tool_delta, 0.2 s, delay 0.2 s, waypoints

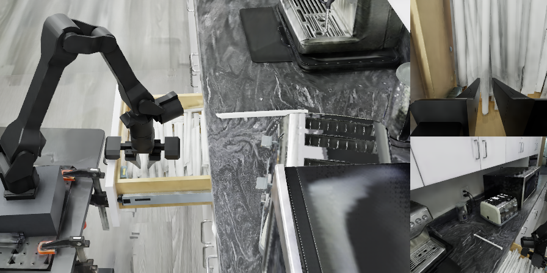R -160 960 935, -5 99 12, 100 4 4, 17. Camera 864, 0 68 74, 100 0 0

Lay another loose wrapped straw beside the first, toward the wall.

R499500507500500501499
